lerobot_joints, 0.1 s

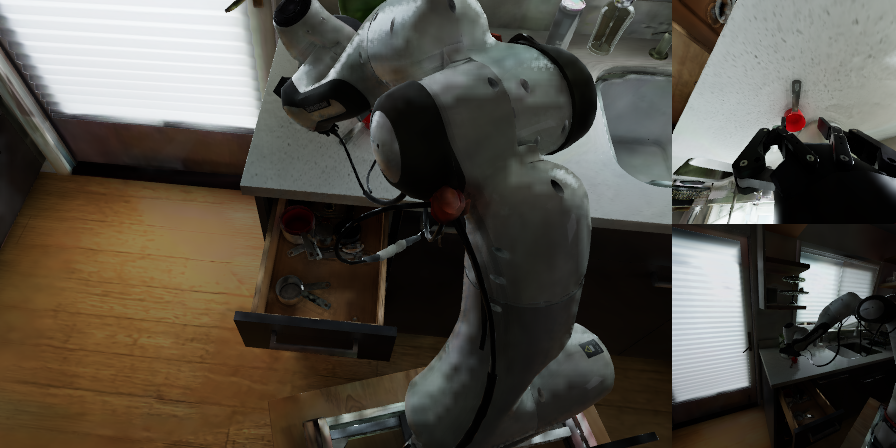R joints 9 22 1 -109 -35 136 95, 669 45 94, 23 -37 -90, 87 49 2, 57. Camera -125 238 881, 54 -11 -84, -19 -98 1
{"j1.pos": 8.9, "j2.pos": 21.6, "j3.pos": 1.0, "j4.pos": -108.6, "j5.pos": -35.3, "j6.pos": 135.8, "j7.pos": 94.7, "grip.pos": 67}

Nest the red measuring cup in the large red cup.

{"j1.pos": 8.9, "j2.pos": 22.4, "j3.pos": 1.3, "j4.pos": -107.6, "j5.pos": -34.4, "j6.pos": 134.1, "j7.pos": 94.1, "grip.pos": 66}
